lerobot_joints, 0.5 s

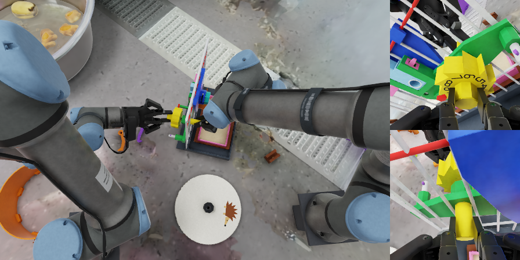R joints -40 -117 -110 -184 -116 173, 361 19 175, 4 72 -69, 92 -30 -26, 21. L joints -69 -117 -143 -49 23 -176, 393 128 170, 10 -94 -31, -61 19 -77, 27. Camera 43 84 973, 34 -6 -94, -8 -100 3
{"right_j1.pos": -40.3, "right_j2.pos": -116.7, "right_j3.pos": -109.5, "right_j4.pos": -184.0, "right_j5.pos": -116.0, "right_j6.pos": 173.0, "right_grip.pos": 24, "left_j1.pos": -68.8, "left_j2.pos": -117.4, "left_j3.pos": -142.8, "left_j4.pos": -48.6, "left_j5.pos": 23.4, "left_j6.pos": -175.6, "left_grip.pos": 31}

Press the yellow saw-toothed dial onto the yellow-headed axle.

{"right_j1.pos": -40.3, "right_j2.pos": -116.7, "right_j3.pos": -109.4, "right_j4.pos": -183.6, "right_j5.pos": -116.1, "right_j6.pos": 172.9, "right_grip.pos": 0, "left_j1.pos": -69.4, "left_j2.pos": -117.6, "left_j3.pos": -143.3, "left_j4.pos": -47.0, "left_j5.pos": 23.0, "left_j6.pos": -176.7, "left_grip.pos": 0}
